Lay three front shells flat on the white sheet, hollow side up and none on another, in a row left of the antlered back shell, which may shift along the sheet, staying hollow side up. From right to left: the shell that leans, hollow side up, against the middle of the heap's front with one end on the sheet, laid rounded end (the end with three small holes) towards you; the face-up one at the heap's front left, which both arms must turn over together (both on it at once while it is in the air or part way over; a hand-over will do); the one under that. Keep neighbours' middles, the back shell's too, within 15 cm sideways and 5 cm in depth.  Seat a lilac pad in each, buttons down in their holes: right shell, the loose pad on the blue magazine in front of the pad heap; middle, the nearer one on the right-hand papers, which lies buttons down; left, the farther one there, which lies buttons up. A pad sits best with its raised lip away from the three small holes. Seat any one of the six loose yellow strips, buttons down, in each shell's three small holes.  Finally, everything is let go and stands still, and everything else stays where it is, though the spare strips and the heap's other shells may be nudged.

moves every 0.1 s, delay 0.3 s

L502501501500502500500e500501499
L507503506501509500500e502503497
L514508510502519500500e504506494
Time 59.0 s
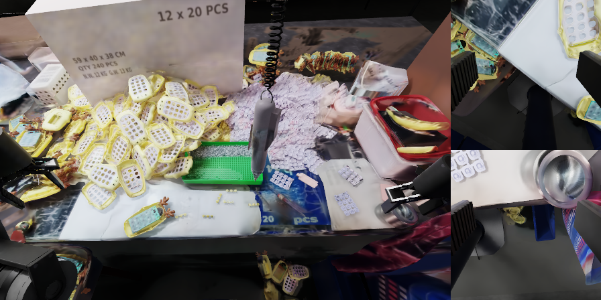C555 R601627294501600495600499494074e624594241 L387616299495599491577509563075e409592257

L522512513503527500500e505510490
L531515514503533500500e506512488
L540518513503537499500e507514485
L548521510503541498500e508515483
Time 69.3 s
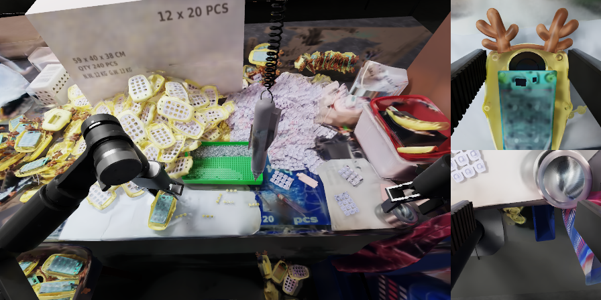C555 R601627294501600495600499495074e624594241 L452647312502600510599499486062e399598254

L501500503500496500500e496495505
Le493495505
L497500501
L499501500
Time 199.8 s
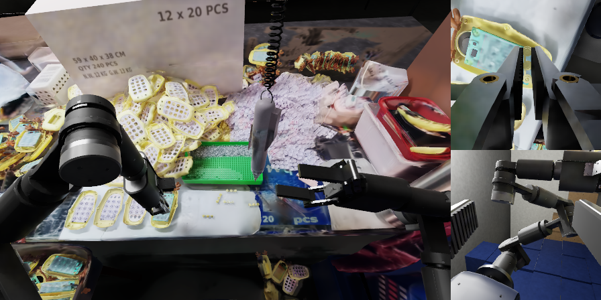C555 R521578290403475503475597505072e590619210 L455633297500600499528499404006e396591260

L445513496500517501500e447502488
L461508497500511502500e464499491
L483503499e485499496
L496501500
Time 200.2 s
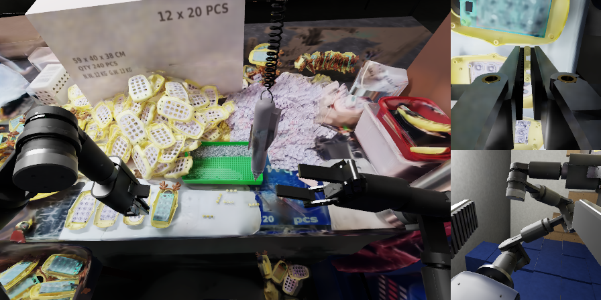C555 R521578290403475503475597505072e590619210 L434638297500600500499500400005e380592258

hold
hold
hold
L500506499e498503497
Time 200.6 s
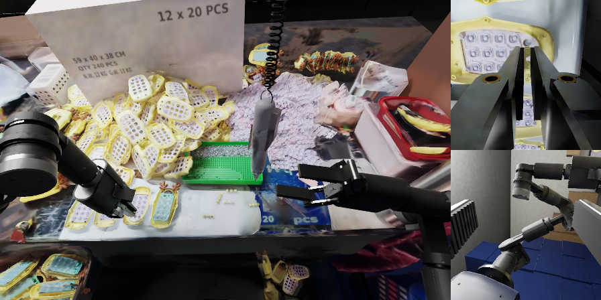C555 R521578290403475503475597505072e590619210 L432639297500600500497500400005e374593256

L500518499e496506493
L499520499e495507492
L498511498e497504495
L499503499
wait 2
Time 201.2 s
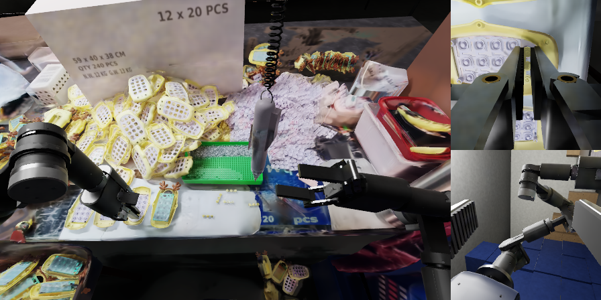C555 R521578290403475503475597505072e590619210 L432645297500600500497500400005e374594254

hold
L500500500500501500514
L500500500500501500512
L500500500500500500507
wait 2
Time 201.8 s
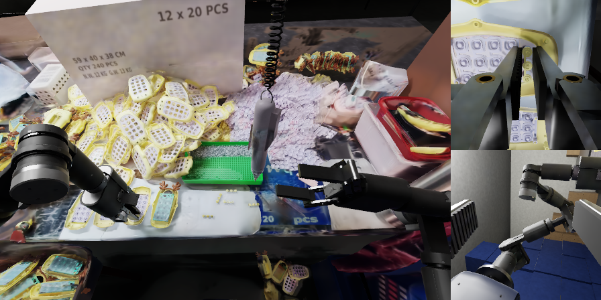C555 R521578290403475503475597505072e590619210 L432645297500600500496500400015e373594254

hold
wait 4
L500484500500500500513
L500470500500500500513
L519463496501500499509
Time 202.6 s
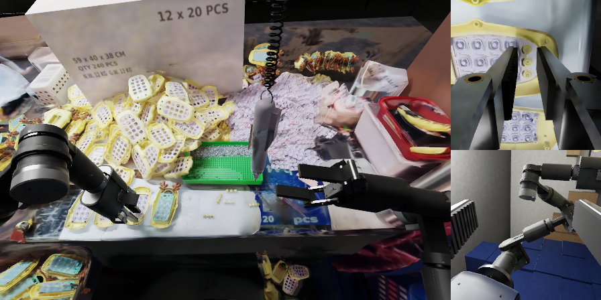C555 R521578290403475503475597505072e590619210 L432645297500600500496500400016e374594255

L536462490
L527478494501477499500
L510493500501454499500
L504500498500450499500
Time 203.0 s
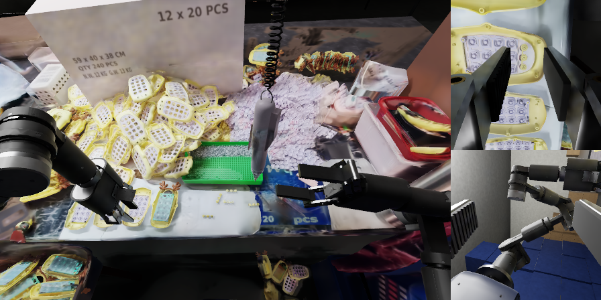C555 R521578290403475503475597505072e590619210 L439630294500600499506499400027e382593257

L504501497499449499500
L505501497499449499500
L505501498500448499500
L505500498500449499500e526509488
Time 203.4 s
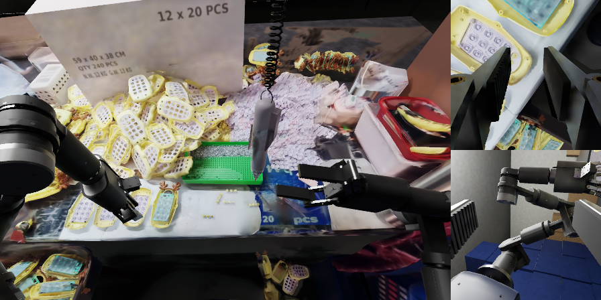C555 R521578290403475503475597505072e590619210 L439629294499600500576501435027e396597254

L504500498499449499500e523506490
L502500499499449499500
L504501498500449499500
L505501497500472499500
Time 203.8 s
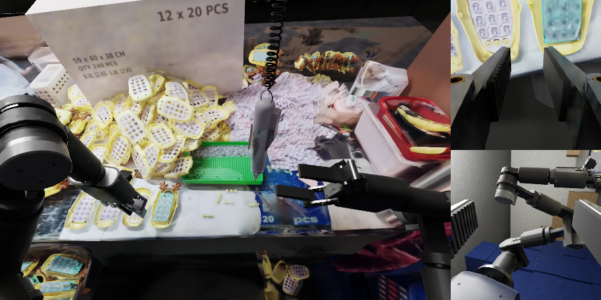C555 R521578290403475503475597505072e590619210 L440629294499600500600501501027e406601249

L505501497499496499500e500500500
Le494499503
L498499501
hold
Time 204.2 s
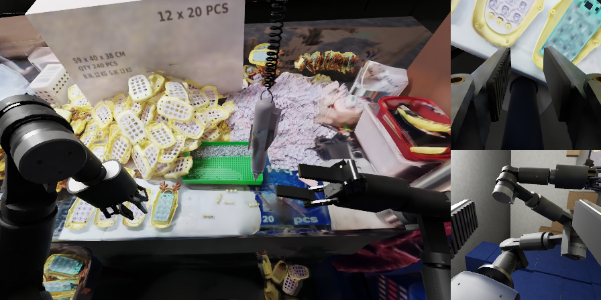C555 R521578290403475503475597505072e590619210 L441630293501600499589500545027e414602245

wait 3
L501500501e499500501
L507500504500499500500e500498503
L515500507501496499500e502495505
L522500510501494499500e503493508
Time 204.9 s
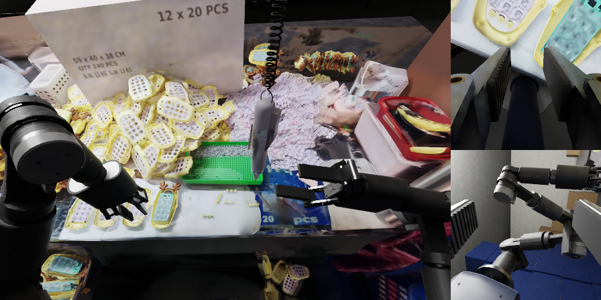C555 R521578290403475503475597505072e590619210 L441630293500600499589500545027e413602246

L527500512501493499500e505490511
L532500514501492499500e506488512
L536501513500490499500e506486514
L539501512500489499500e507484515
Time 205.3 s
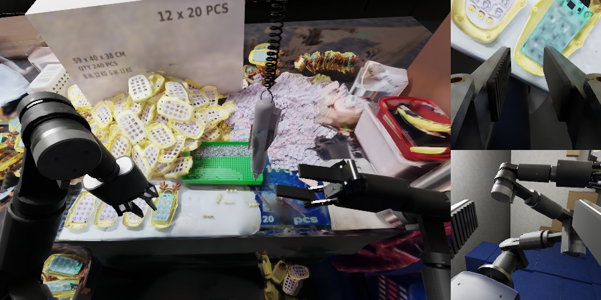C555 R521578290403475503475597505072e590619210 L451630298502600501583498555027e415599250

L540502512500488499500e507483515
L540504510500486499500e507482515
L539505509500484499500e508481515
L537505508499483499500e508480515
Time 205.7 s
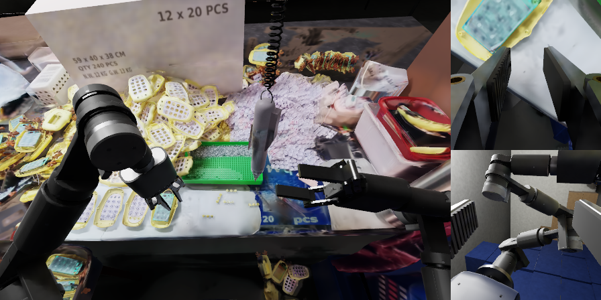C555 R521578290403475503475597505072e590619210 L469632302504600501571496571027e418592255

L533506506498483500500e509479515
L530507505498483500500e508479514
L527507505499482500500e508480512
L522507506499483501500e508481511
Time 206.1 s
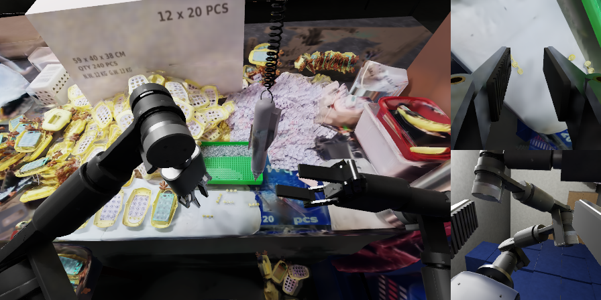C555 R521578290403475503475597505072e590619210 L485635304506600500548497587027e421584261

L518507506499484501500e507482510
L515506506499484501500e506484508
L512505505499487500500e505486507
L509504504500489500500e503489505
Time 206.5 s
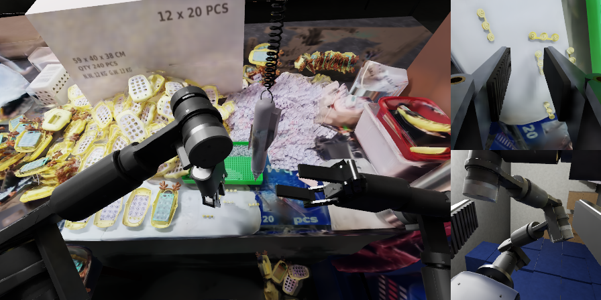C555 R521578290403475503475597505072e590619210 L494638306505600499526499597027e424577265

L505503504500492501500e503492504
L502502502500496501500e502495502
Le500498501
hold
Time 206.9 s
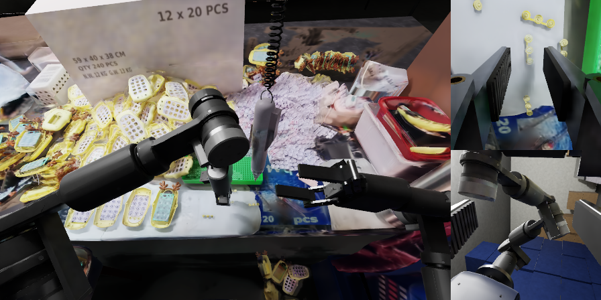C555 R521578290403475503475597505072e590619210 L498640308505600499508500600027e426573267

hold
hold
hold
L499506501e499502499
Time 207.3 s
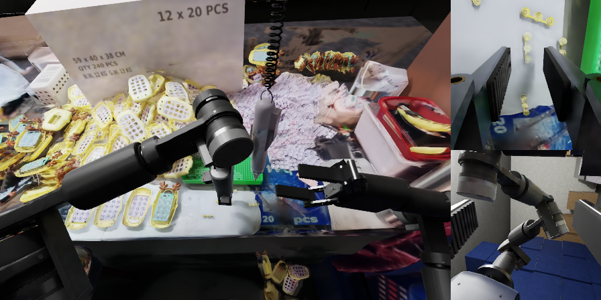C555 R521578290403475503475597505072e590619210 L499640308505600500508500600027e426573267

L498517501500499499500e497507497
L497519500e497509496
L497511499e499504498
L499503499
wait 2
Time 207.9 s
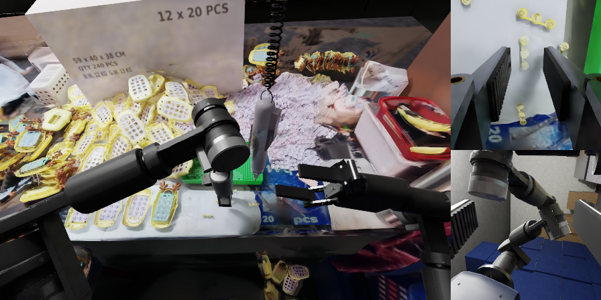C555 R521578290403475503475597505072e590619210 L498645308506600500507500600027e425574267

hold
L500501500
L499502500
L500502499
L500503499e508508492
L500503500e509509491
L503503496
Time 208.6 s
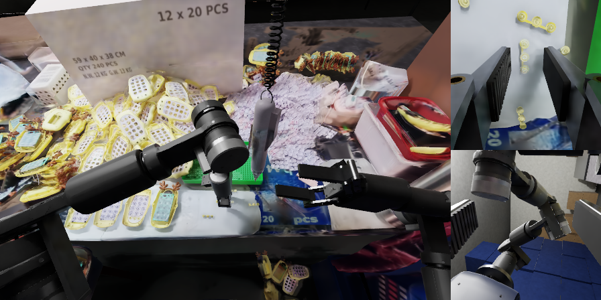C555 R521578290403475503475597505072e590619210 L497646309505600500507499600027e426575266

L501502498
L500503499
L500503499
L500503499
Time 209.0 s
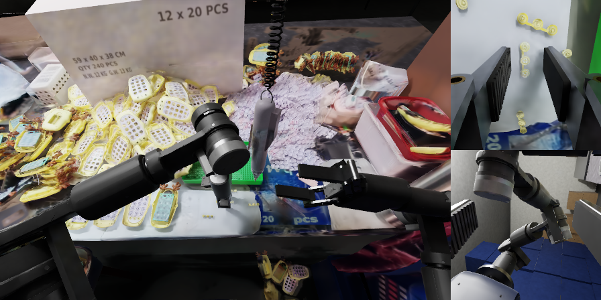C555 R521578290403475503475597505072e590619210 L497647308505600500506500600027e426577264

Le505503496
Le505502496
L502500498
hold
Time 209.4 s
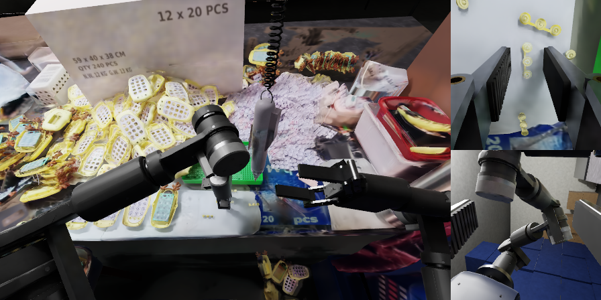C555 R521578290403475503475597505072e590619210 L497648308505600500506499600027e427578264

hold
hold
hold
L500500500500499500495
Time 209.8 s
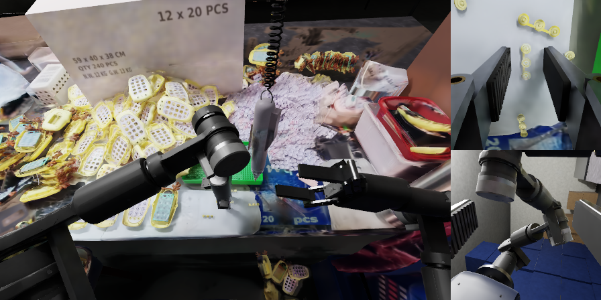C555 R521578290403475503475597505072e590619210 L497648308506600500506500600027e427578263

L500500500500499500495
L500500500499500500494
L500500500500500501494
L500500500500500501494
L500500500500500500494
L500500501500500500494
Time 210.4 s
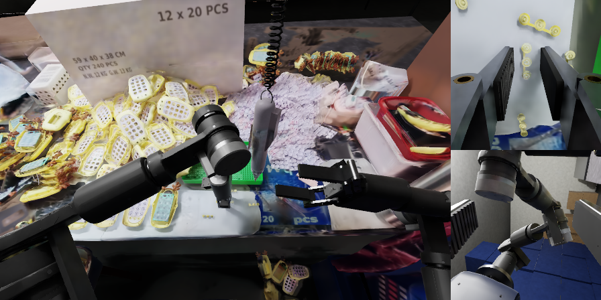C555 R521578290403475503475597505072e590619210 L497648308505600500506500600018e428578263

L500501500500500500494
L500500500500500500495
L500500500500500500495
L499500500500500500495
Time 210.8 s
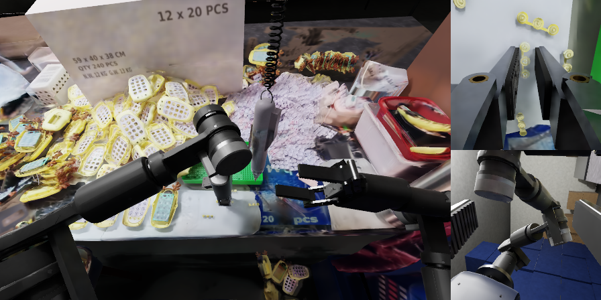C555 R521578290403475503475597505072e590619210 L498648308505600500506500600011e428578263

L500500500500500500495
L500500500500500500495
L500500500500500500495
L500485500500500500507
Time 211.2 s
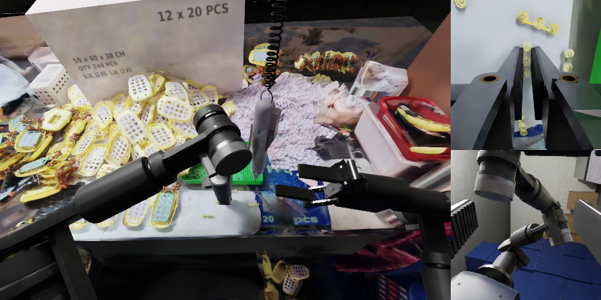C555 R521578290403475503475597505072e590619210 L498648308505600500507500600006e428577264

L500470500
L485464493
L469462484
L462465482
L462465482
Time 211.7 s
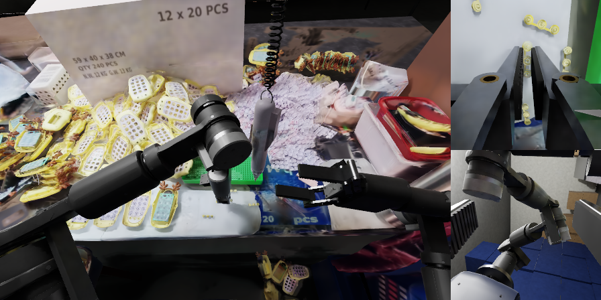C555 R521578290403475503475597505072e590619210 L495637305505600499507501600006e425577265

L479480491
L496496500e500505497
Le504504496
L501500498
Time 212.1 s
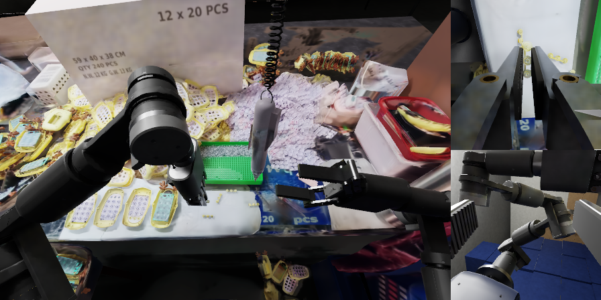C555 R521578290403475503475597505072e590619210 L481624299505600500507500600006e418580265

hold
hold
hold
L492504503e493503499
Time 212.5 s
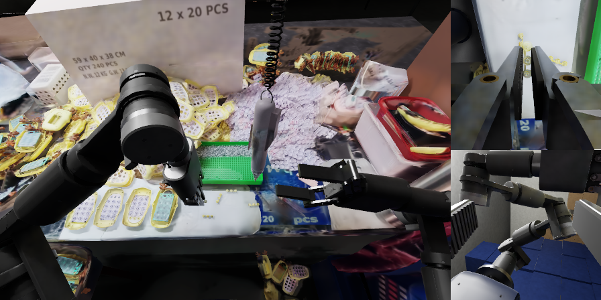C555 R521578290403475503475597505072e590619210 L480625300505600499507500600006e414583264

L468514509498499499500e474511498
L437524516497498499500e450519495
L410530520498497499500e431522489
L392529519499497499500e420521483
L385523515500497501500e418515478
L392515510502497502500e426508476
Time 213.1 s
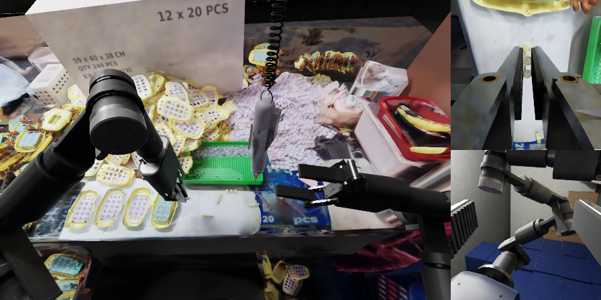C555 R521578290403475503475597505072e590619210 L458633306507600497506503600006e399587262

L411508505503497502500e441503477
L443503502502498502500e464500485
L477501500e486499494
L495500499
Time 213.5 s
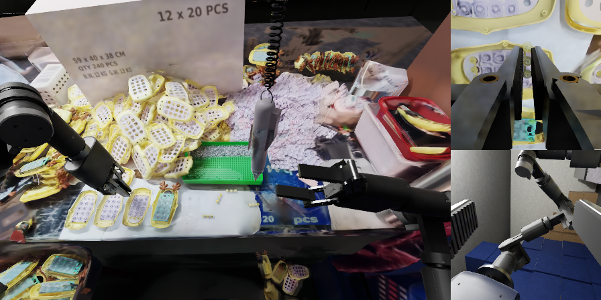C555 R521578290403475503475597505072e590619210 L416639312506600500504500600006e372592256

hold
hold
hold
L500507500e501502498
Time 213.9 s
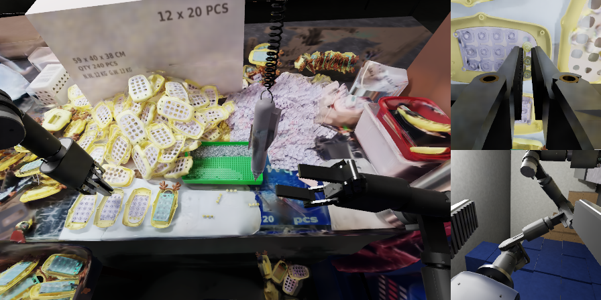C555 R521578290403475503475597505072e590619210 L410639312506600500503500600006e365592253

L501518499e500506494
L501520498e499507493
L500511498e500503497
L499503499
hold
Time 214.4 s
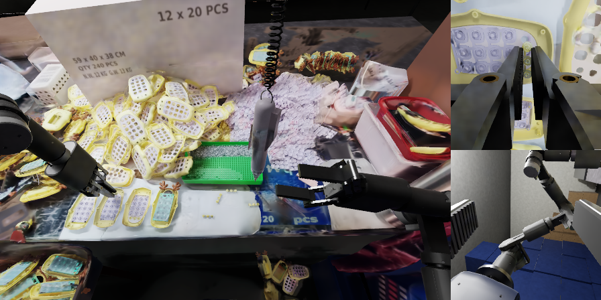C555 R521578290403475503475597505072e590619210 L411644312506600501503499600006e365593251

hold
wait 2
L500500500500500500514
L500500500500500500510
L500500500500500500507
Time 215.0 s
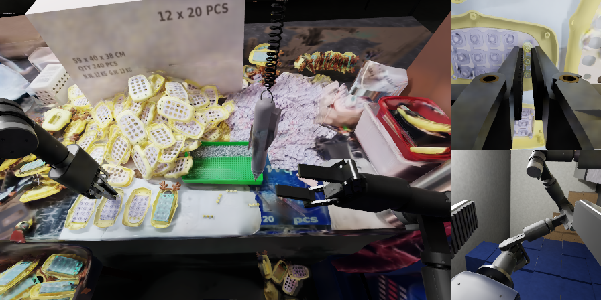C555 R521578290403475503475597505072e590619210 L411645312506600500503500600008e365594251

hold
hold
hold
hold
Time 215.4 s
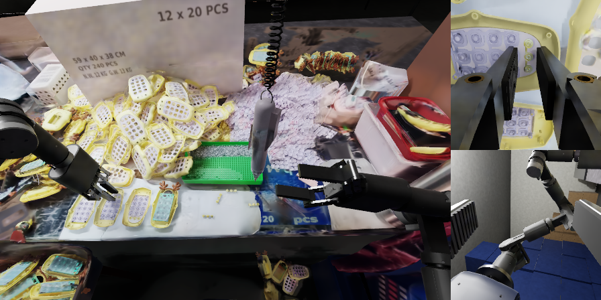C555 R521578290403475503475597505072e590619210 L411645312506600500503500600016e365593251

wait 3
L500485500
L500470500
L517463493
L533462485
L525478491502525500500
L509494499503549500500
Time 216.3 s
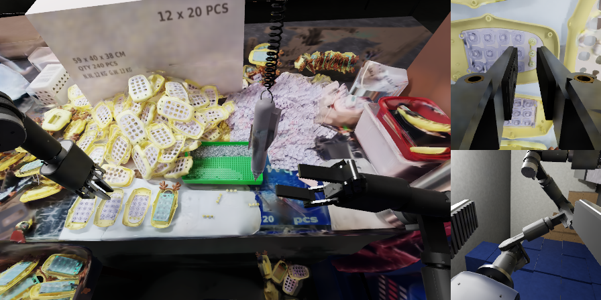C555 R521578290403475503475597505072e590619210 L412636309505600499502500600016e366591254

L497499501503551501500
L495499501503551501500
L496499501502527501500
L496500501501503501500
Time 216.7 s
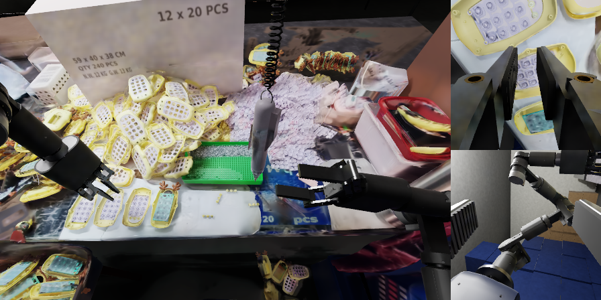C555 R521578290403475503475597505072e590619210 L420630306506600499567496574016e365586258

hold
hold
hold
L504501501500501499500e503500502
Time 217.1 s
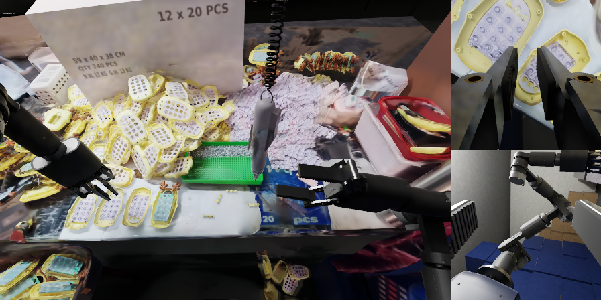C555 R521578290403475503475597505072e590619210 L419630307505600500576496565016e362583260

L515504504499506499500e511500505
L530508506498512499500e523499511
L546511508499517498500e533499515
L557512508499521498500e542497517
L564512507499524499500e550494518
L570511507500527499500e556491518
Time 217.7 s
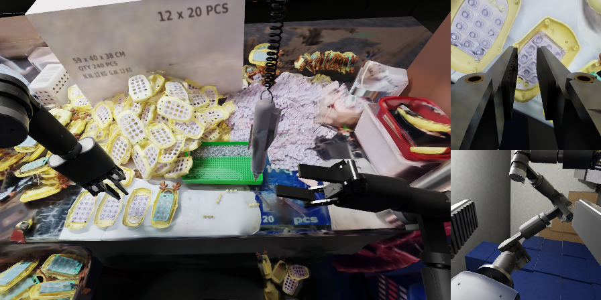C555 R521578290403475503475597505072e590619210 L430634309507600497586495551016e371582263

L572509505501528500500e559487516
L571506502502528501500e560484513
L567503501502528501500e558481510
L560500500503526502500e554480507
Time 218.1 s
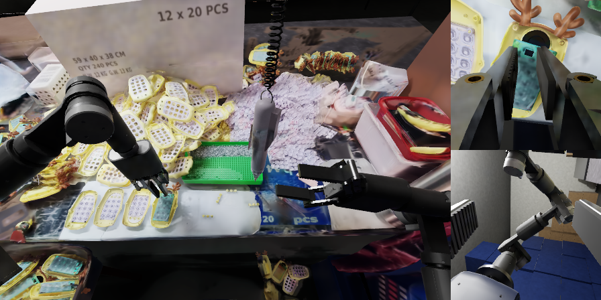C555 R521578290403475503475597505072e590619210 L461640311506600494600495507016e394578269

L552498500504523502500e548480503
L543497499503520502500e540483501
L531496499502514502500e530486500
L519497499502508501500e518491499
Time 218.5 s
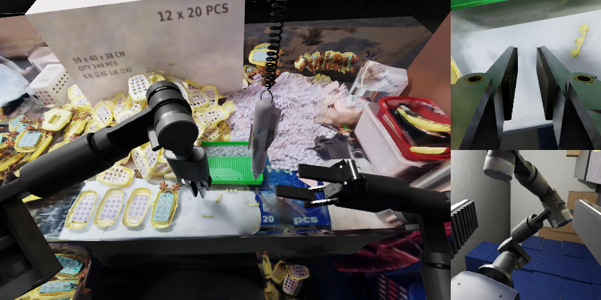C555 R521578290403475503475597505072e590619210 L482641311502600497596497472016e412572271

L508498500e507497500
hold
hold
hold
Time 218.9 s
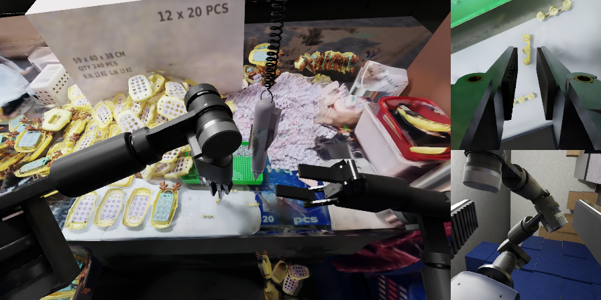C555 R521578290403475503475597505072e590619210 L491640311500600499591500459016e422568271

hold
L499506500e499503499
L498518500e498508497
L497520500e498509496
L497511499e499505498
L499503499
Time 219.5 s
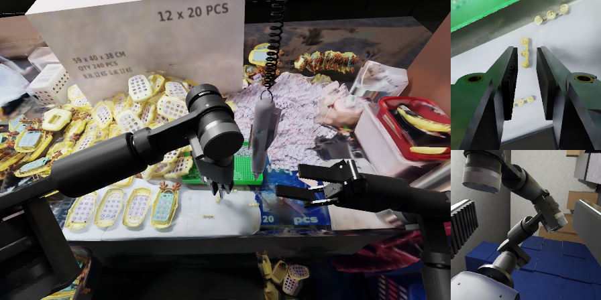C555 R521578290403475503475597505072e590619210 L492643311501600500591500459016e422568271

hold
hold
hold
L500501499500499500500
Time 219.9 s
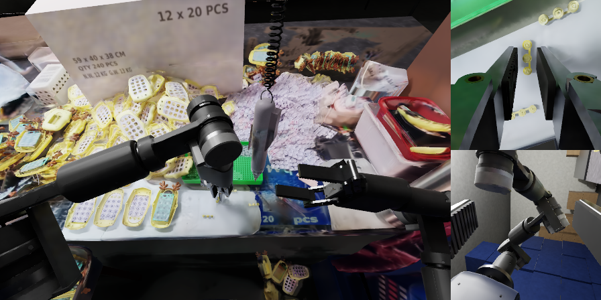C555 R521578290403475503475597505072e590619210 L491645311500600500591500459016e422570270

L500502499
L500503500
L499503500e505509493
L500502499e506511492
L503503496
L501503498
